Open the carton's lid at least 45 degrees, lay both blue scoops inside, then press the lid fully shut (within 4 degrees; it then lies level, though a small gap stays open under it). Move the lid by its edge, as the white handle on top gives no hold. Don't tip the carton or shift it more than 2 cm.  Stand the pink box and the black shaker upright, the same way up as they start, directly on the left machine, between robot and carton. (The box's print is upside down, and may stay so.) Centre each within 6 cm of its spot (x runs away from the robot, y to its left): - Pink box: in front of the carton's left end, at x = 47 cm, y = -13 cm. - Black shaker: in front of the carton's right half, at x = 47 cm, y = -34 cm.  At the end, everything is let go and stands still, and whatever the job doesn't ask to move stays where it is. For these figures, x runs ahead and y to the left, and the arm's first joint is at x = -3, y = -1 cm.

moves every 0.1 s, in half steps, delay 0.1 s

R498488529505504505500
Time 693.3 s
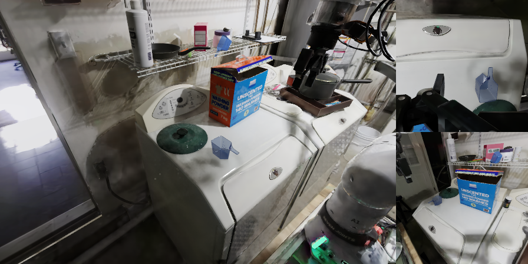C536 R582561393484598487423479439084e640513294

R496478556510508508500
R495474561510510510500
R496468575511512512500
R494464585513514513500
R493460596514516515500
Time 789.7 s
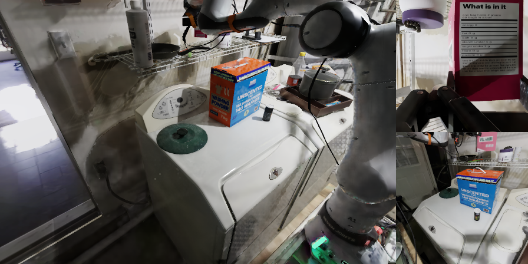C536 R507517518511532594401501512062e582517373

R591508431502508502490
R594510432502508502490
R602510432504510501490
R587506442505508503490
R589502437505508503490
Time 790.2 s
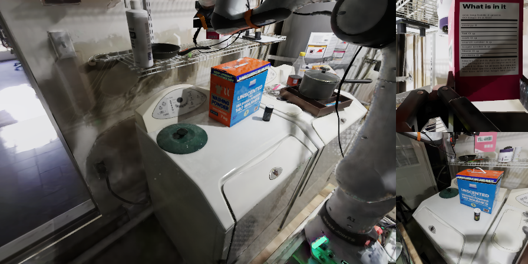C536 R521518509518533593402502519062e590507361

R587502432507508503490
R594502426506508501490
R580502435506508501490
R581500429508508500490
R579500421508510500490
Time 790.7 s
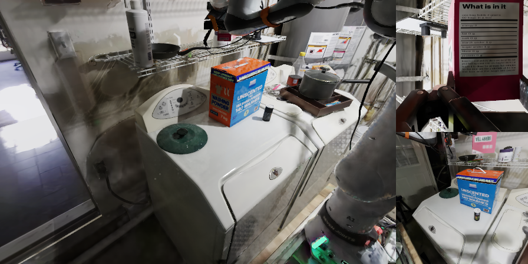C536 R534518501524532592403502525062e596502350

R583502414508512500490
R571500423508510500490
R568500417508510500490
R566502410508512500490
R566504401508514500490
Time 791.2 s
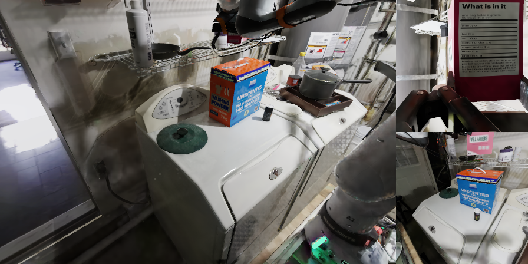C536 R544518489530531590405502531062e601499339

R552502413508510500490
R545502406508510500490
R544502400509510502490
R546504394509512502490
R539504407507510503490
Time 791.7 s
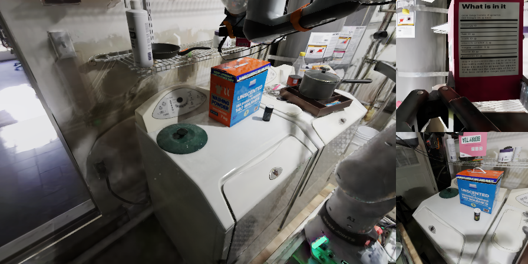C536 R552519476537529588407502538062e606498327

R539510405507510503490
R540514403507512503490
R543520396507514503490
R536516412507510503490
R530528415507510503490
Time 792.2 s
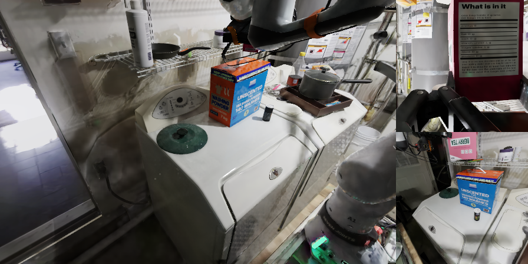C536 R557521460543528586410502544062e610499316

R529540416509512502490
R528552412509514502490
R523544427507510503490
R515554439507508503490
R513562448509508502490
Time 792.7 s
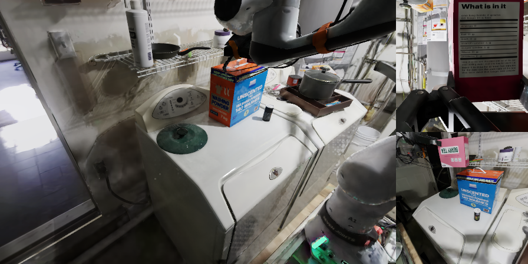C536 R559529447549527583414502551062e613501309

R507576449509510502490
R505564458509508502490
R499568467507508503490
R493574477507506503490
R488584484507506503490
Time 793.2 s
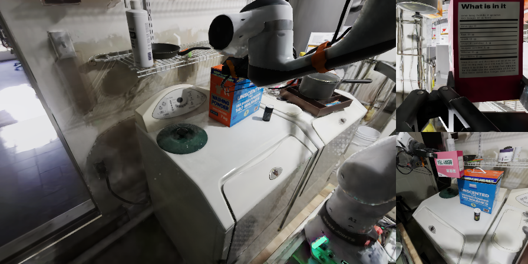C536 R560542440553525581416502555062e612501307

R489572488507506503490
R488576492507506503490
R486578493507506503490
R484584493507506503490
R489570496507504503490
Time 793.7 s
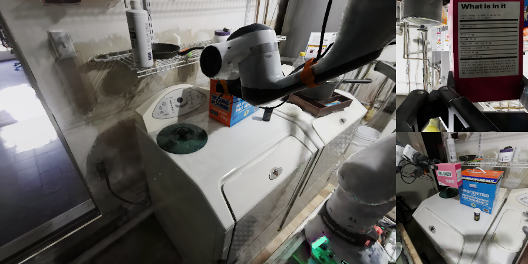C536 R557557437556525579418501558062e608500313

R489572498507504503490
R490574502506504501490
R490582502508504500490
R491568506508502500490
R492572510508500500490
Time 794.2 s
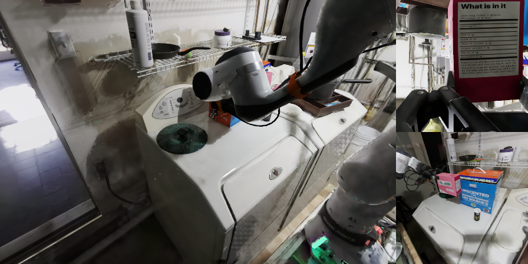C536 R555572435559525577420501560062e602499321

R495576513509500502490
R495584513509500502490
R496568511508500500490
R497572513508498500490
R495574513508498500490
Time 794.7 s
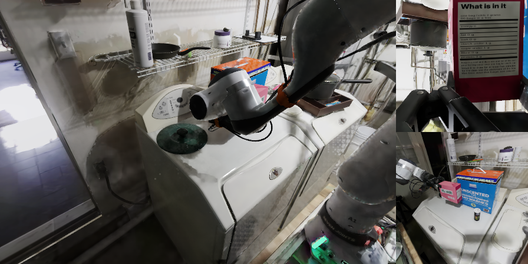C536 R554588435560525576421501561062e596499332

R495574515509498502490
R495570513507498503490
R495546513507498503490
R493536514507498503490
R493526514507498503490
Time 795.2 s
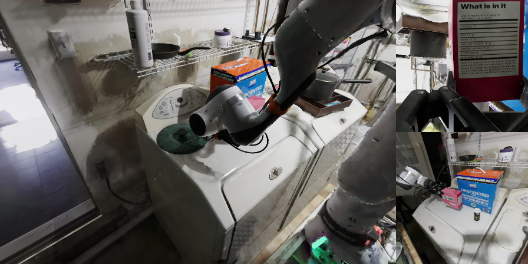C536 R554601436560525576421502561062e590502343

R493524514507498503490
R493524514507498503490
R492520512507498505490
R492518512507498505490
R492516512507498505490
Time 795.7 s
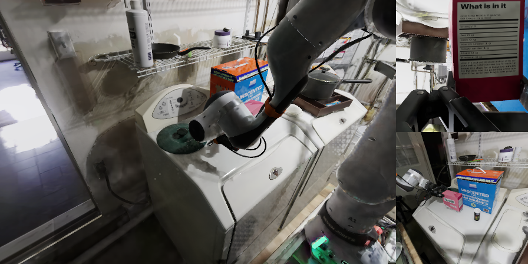C536 R553606436560525576421502562062e588503348

R494514511509498502490
R494514511507496503490
R494508511507496503490
R494502511507496503490
R494496511507498503490
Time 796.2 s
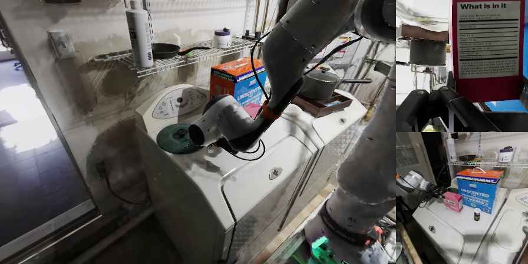C536 R553610436560524576421502562062e586505351

R496494511507498503490
R496494511507498505490
R496494509507498505490
R498496509507498503490
R501498506
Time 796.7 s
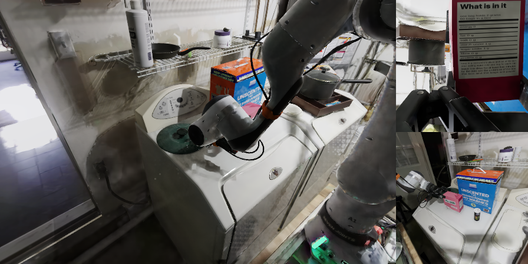C536 R552609437559524577421500561062e586505351

hold
hold
hold
hold
hold
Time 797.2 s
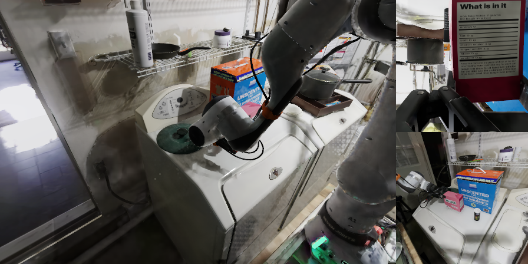C536 R552609438559523578421498561062e586505352

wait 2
R500510498
R499520496
R499522496
R499524496500500502490
R499524496
R498522498
R498514498
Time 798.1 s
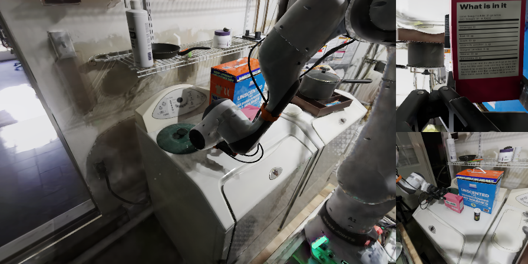C536 R553613437559523577421498561062e585506354

R498514498
R495516497
R495518497
R495516497
R495512497
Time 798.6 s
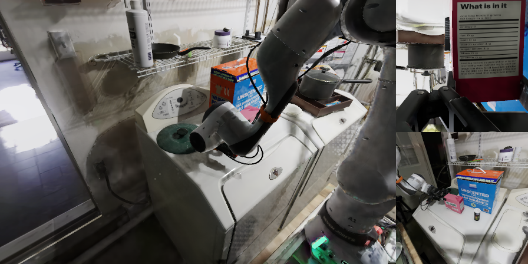C536 R553615437559522578421498561061e584507356

R493510497
R493508497
R493508497500500502523
R493508497500500502523
R493508497498500502523
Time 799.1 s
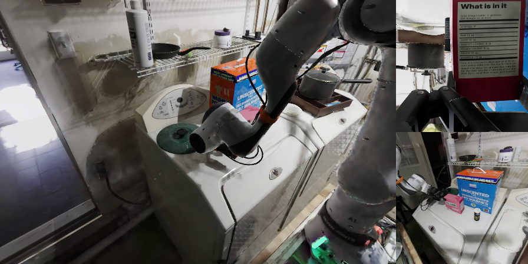C536 R553615437559522578421498561065e583507356

R496506499498500500517
R500502500498500500509
R502498502
R504496501
R502496500
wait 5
R502496500
R504496499
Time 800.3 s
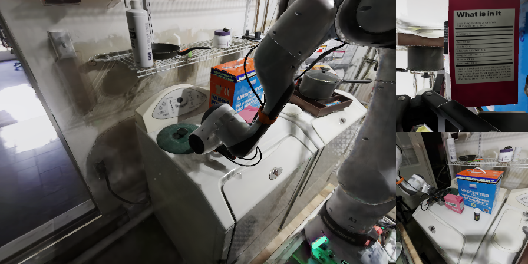C536 R552617437559523578421497561085e583508357

R504498499
R504500499
R506500499
R506502499
R505502497
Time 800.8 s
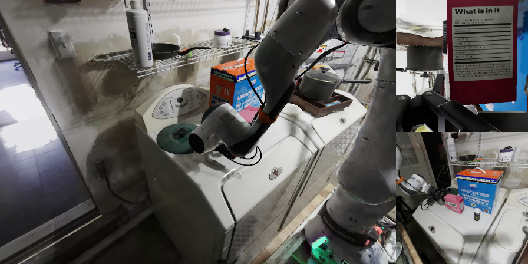C536 R552616437558523578420497560085e583508357

R503502497
hold
hold
hold
R489486488
R480474474
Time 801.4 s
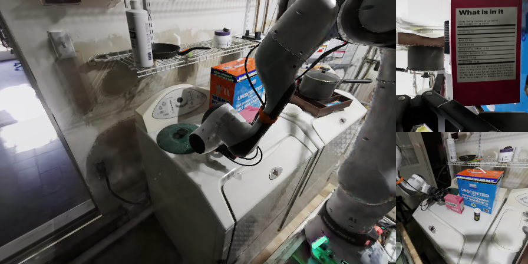C536 R552616437559523578421498561085e583507356

R469448462
R459426454
R462398457
R467376462
R475376471
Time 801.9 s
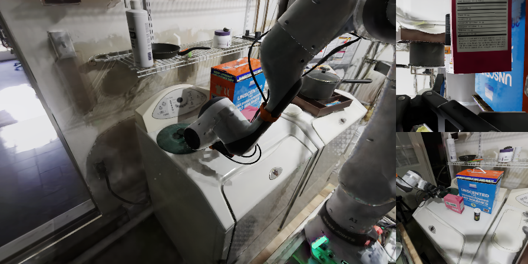C536 R548608431558525577421498561085e586504349

R482384475
R488422482
R491456488
R492484493
R495500495
